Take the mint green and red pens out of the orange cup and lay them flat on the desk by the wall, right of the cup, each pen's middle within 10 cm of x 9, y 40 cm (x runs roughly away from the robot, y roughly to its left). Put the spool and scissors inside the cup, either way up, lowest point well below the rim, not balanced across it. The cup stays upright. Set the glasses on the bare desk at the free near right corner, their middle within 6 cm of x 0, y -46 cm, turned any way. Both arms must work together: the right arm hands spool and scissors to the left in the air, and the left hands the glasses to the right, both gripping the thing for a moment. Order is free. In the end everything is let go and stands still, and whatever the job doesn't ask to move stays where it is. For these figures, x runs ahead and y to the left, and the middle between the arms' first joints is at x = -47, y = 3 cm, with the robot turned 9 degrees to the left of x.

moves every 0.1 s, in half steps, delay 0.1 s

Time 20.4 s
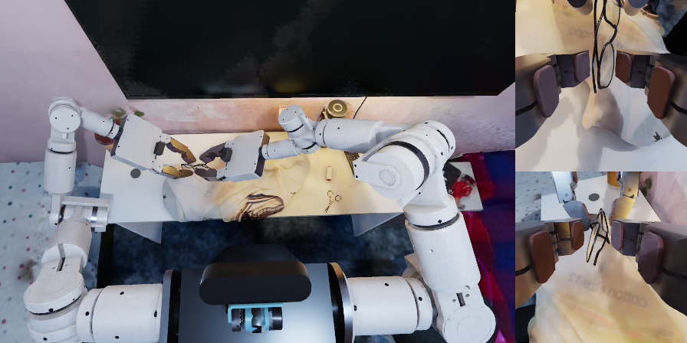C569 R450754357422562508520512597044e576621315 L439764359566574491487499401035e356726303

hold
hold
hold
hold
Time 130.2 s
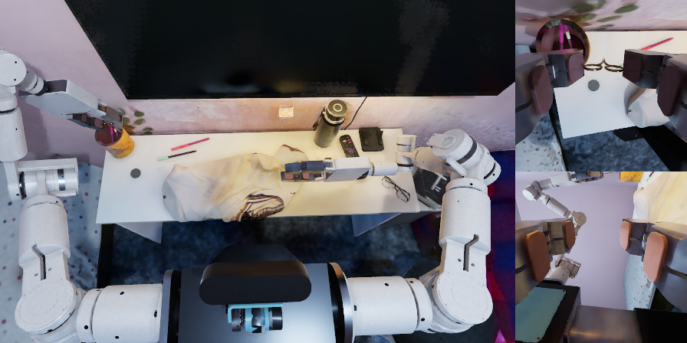C569 R526747350401491490491600500069e645683331 L365734388510598516599489503045e350687316

R500500500500500500506 L455506516497490516500
L480502507500496508500
L496500502
hold
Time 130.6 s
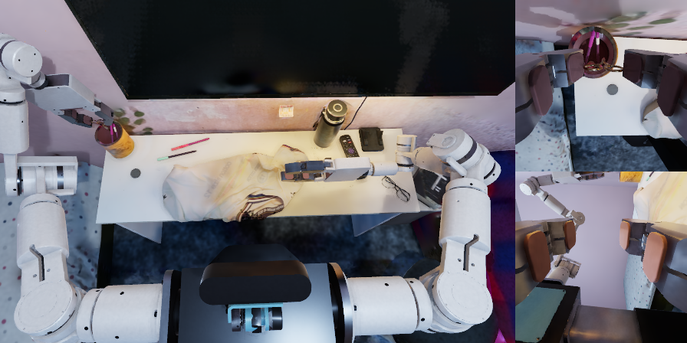C569 R526747350401491490491600500072e645683331 L361734389505599515600494506045e350684316

hold
R500500500500500500505
hold
hold
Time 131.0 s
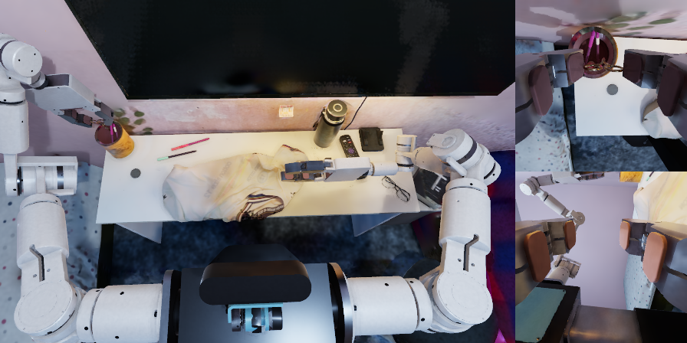C569 R526747350401491490491600500070e645683331 L361734389505599515600494506045e350684316

R500500500500500500506
hold
hold
hold
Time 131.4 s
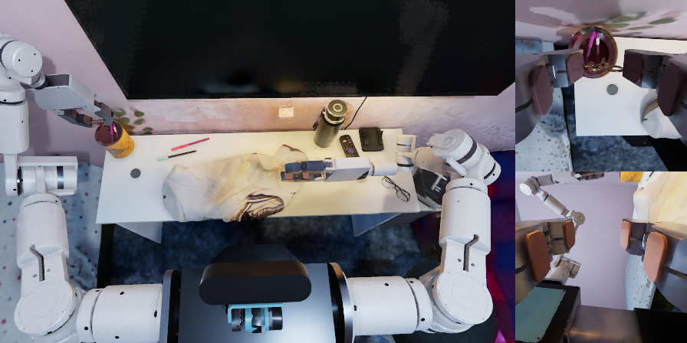C569 R526747350401491490491600500069e645683331 L361734389505599515600494506045e350684316

hold
R500500500500500500506
hold
hold
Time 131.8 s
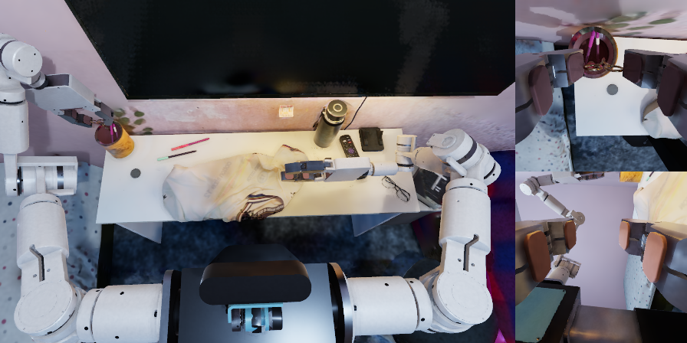C569 R526747350401491490491600500071e645683331 L361734389505599515600494506045e350684316

R500500500500500500505
hold
hold
hold
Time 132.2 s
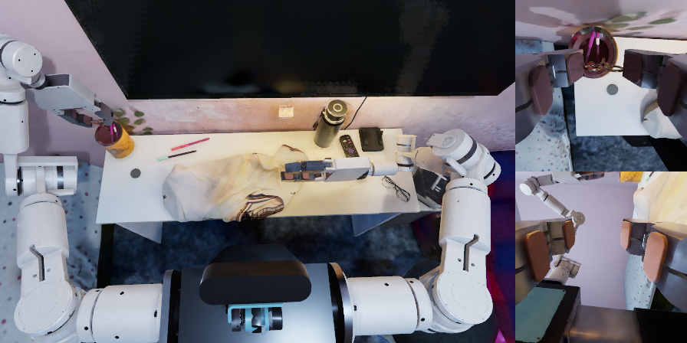C569 R526747350401491490491600500069e645683331 L361734389505599515600494506045e350684316

hold
R500500500500500500505
hold
hold
